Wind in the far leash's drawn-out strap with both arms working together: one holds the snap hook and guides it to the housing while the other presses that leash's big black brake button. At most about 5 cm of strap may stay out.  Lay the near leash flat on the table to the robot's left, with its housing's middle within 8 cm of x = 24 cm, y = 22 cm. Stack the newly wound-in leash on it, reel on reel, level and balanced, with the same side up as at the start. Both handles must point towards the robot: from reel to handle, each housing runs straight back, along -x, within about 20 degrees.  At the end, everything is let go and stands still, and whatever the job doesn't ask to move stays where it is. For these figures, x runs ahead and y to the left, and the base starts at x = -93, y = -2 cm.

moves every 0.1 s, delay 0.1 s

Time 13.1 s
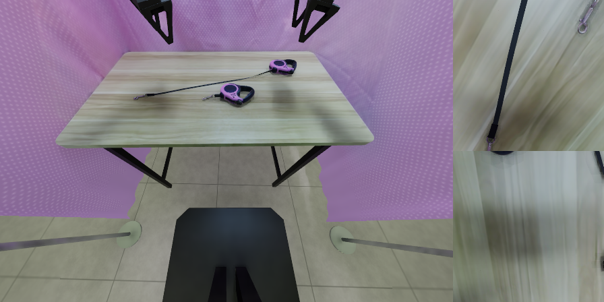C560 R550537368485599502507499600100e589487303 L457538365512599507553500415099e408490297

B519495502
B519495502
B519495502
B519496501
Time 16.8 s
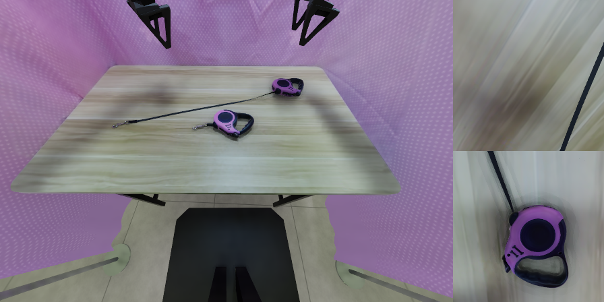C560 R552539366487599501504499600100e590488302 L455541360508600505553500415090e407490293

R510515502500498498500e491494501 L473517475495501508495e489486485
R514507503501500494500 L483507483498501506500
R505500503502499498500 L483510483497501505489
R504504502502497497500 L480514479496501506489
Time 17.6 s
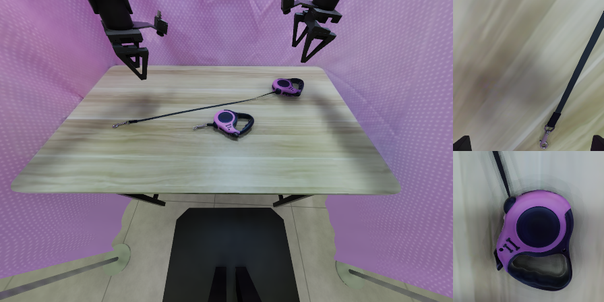C560 R558549367490599500500500600100e588489303 L438553346490599494554500416070e401485286

R505514502500498499500 L474519475495500507495
R502510501 L482513482497500505500
R501507501500498500500 L484512481496501504489
R504509501500496499500 L480515479496501506489
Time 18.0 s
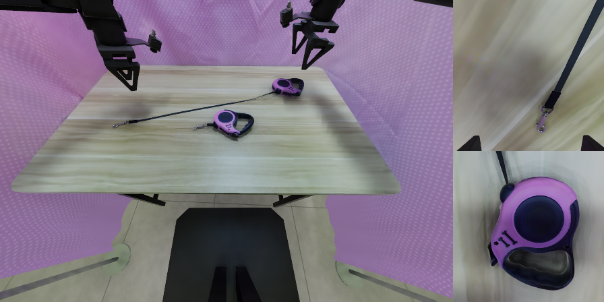C560 R561554367495600500495500600100e588492304 L430559339482598489554500416056e397486283

R506513502500498499500 L474519475495500507494
R504510501 L484514481496500504500
R503507501500498500500 L486513482496500504489
R505507502501497499500 L482515481496501506489
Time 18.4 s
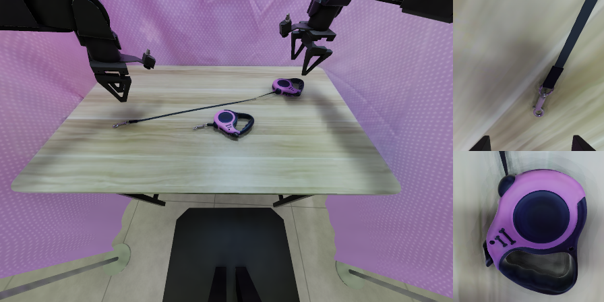C560 R563559367497600499491500600100e589496305 L422564332474595484554501416044e393487280

R505510502 L480516479495500506495
R503509500500499500500 L485511482496500504500
R505505501e500501500 L490506488498501503500
R505503501500500501500 L491504490499500502494
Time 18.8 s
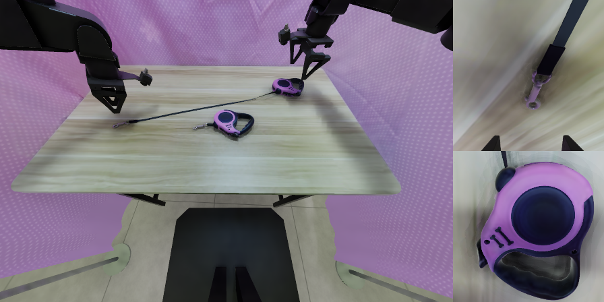C560 R563563368499600500488500599100e590499306 L416570326467592479553499415036e392488279

R507501501500500499500 L491503492499500502494
R506501502501500499500 L492503492
R504503501 L494502493500500502500
R502503500500500500500 L495502493499500502500
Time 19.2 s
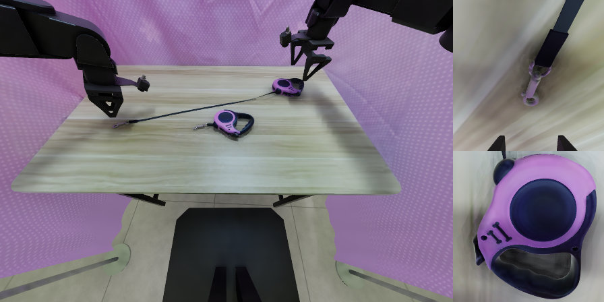C560 R565564368500600500487500599100e590499306 L413572323464591477554500416030e391489278

R504502500 L495502493
R504502501 L495502495499501501500
R503502501 L495501495
R502501501 L497500497
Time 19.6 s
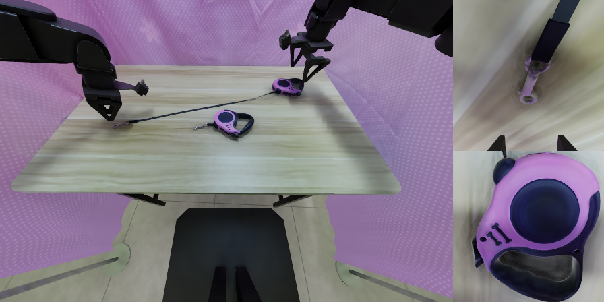C560 R565565368500600500486500599100e590500306 L411573321463590476553500415030e391489277

R502499501 L498499497
R502499501 L499499498
R502499501 L499499498
R502499500 L499499498
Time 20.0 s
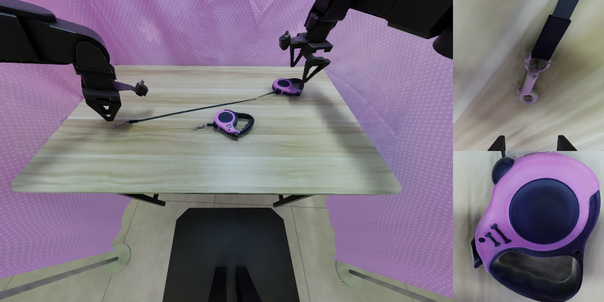C560 R566565368500600500487500599100e590501306 L411573321463590476553499415030e390489277

R502500500 L499499498
hold
hold
hold
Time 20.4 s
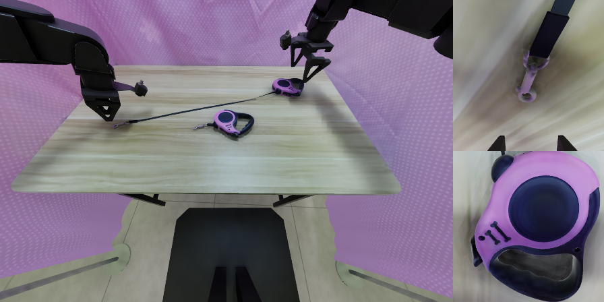C560 R566565368500600500487500599100e591501306 L410573321463590476553499415030e390489277

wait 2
R502505500500499500500 L501501501500501500500
R503510500 L501503501501503500500
R501517499 L502506502501505500500
R502520499500499501500 L504508502500507499500
R499519499 L504510502499507498500e494517501
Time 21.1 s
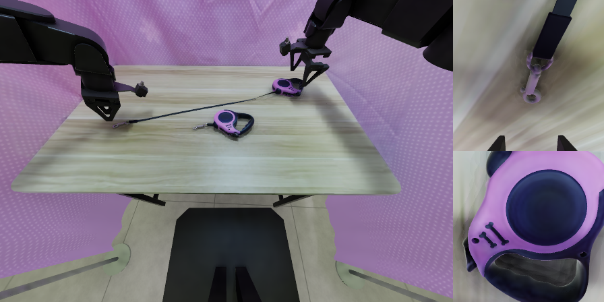C560 R568570368501600501486500599100e592505306 L410573322461590480548501412030e390489277

R496517499 L505511502499507498500e493519501
R497509500 L504511501500503497500
R496507500e497500501 L502506501500502499500
R498507501e497498501 L503506503500503499500
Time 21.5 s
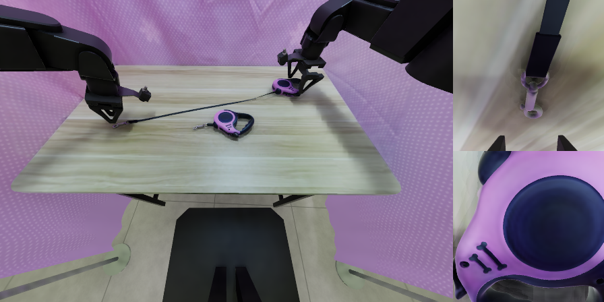C560 R567576368499600500486499599100e594511306 L411576322460590483541501409030e388493277

R500506500 L503507502500503499500
R497505500 L503508502500503499500
R495504500 L503506501e498509502
R495506499 L503506501499502499500e498509502
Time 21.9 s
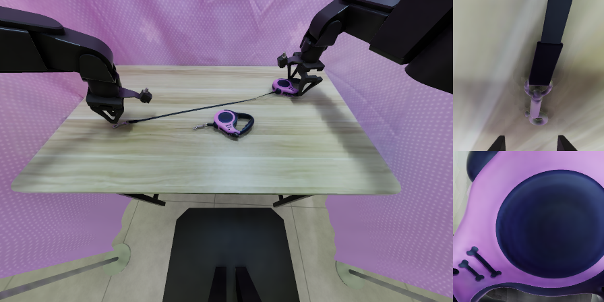C560 R569579368500600501486499599100e594511306 L411577323460590486536501407030e388494277

R495507500 L503507501499502498500
R494507500e495497502 L501506501500502499500
R493504499e495495502 L501505501
R501500499500498496500 L502504500
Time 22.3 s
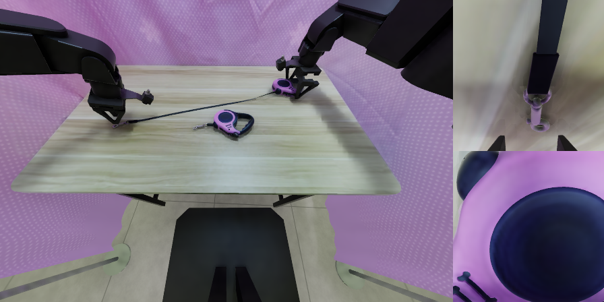C560 R567581368496600500487499599100e594513307 L412578323460591487533501406030e388495277

R496497500 L501504500
R496497500 L501504500
R496497500 L501504500
R496497500 L501503499
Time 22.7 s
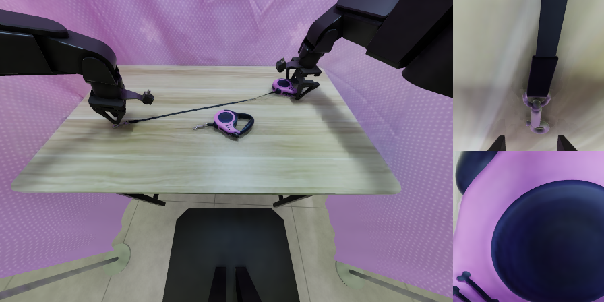C560 R568582368498600500487500599099e593512307 L412578323460591487533501405030e388495277

R497497500
R497497501
R497497501
R497498501
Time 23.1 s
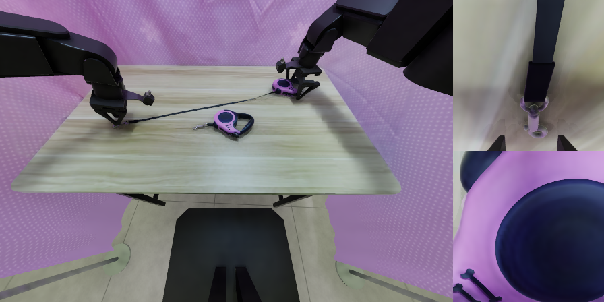C560 R569582368499600500486500599099e593512307 L412579323460591487533501405030e388496277

R497499500
R497500500
hold
hold
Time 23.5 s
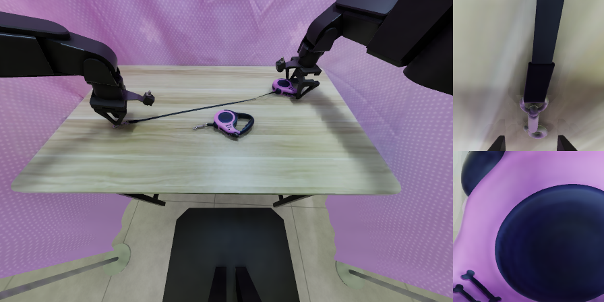C560 R568582368499600500486500599099e593511307 L412579323460591487533501405030e388496277

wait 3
L501502499499499499500
L502504497
L502506498
L501506499
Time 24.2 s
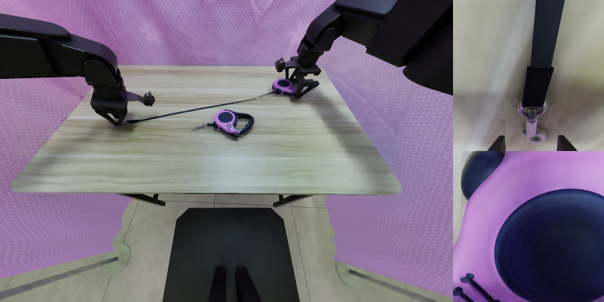C560 R568582368499600500486500599099e593511307 L412580322461591486534500406030e388496278

L501507499
L501507500
L501507500
L501507500
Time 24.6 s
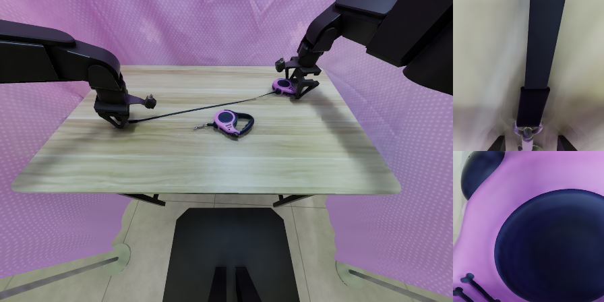C560 R568582368499600500486500599099e593511307 L413582322462591486534499406030e388498278

L500500500
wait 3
L500501501
L500502501
L500502500500500500469
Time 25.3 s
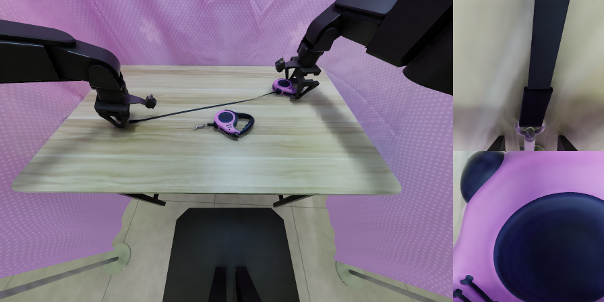C560 R568582368499600500486500599099e593511307 L413582322462591486534500406030e388498278

L499502500500499500469
L499502500500500500485
L500500499500500500495
L500499498500500501495
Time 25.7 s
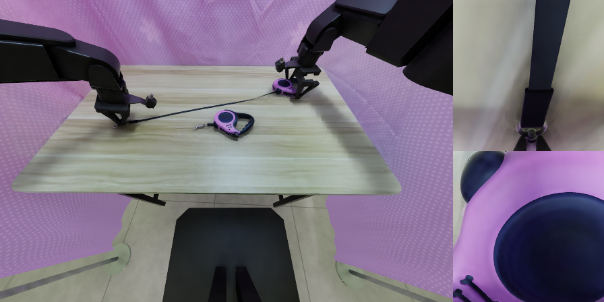C560 R568582368499600500486500599099e593511307 L413582322463592486534500406005e388498278

L500500499500500501495
hold
hold
L501500498
L501500498
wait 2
R500500500500500500460
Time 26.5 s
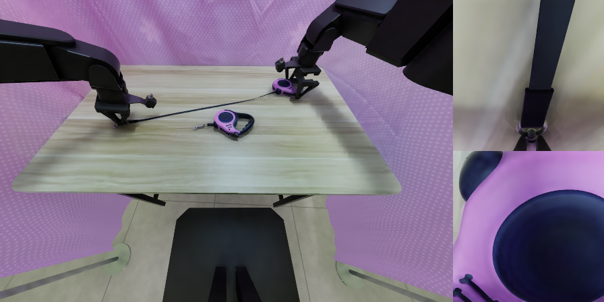C560 R568582368499600500486500599099e593511307 L413582323462592486534500406005e388498278

R500500500500500500460
R500500500500500500460
R500500500500500500460
R501500500500500500460
